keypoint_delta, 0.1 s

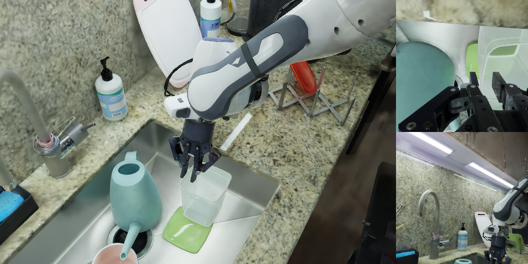R -23 746 525, -18 91 -36, 88 -1 -48, 24. Camera 871, 0 74 67, 100 0 0

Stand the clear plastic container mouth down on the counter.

R500503499523502496481503519
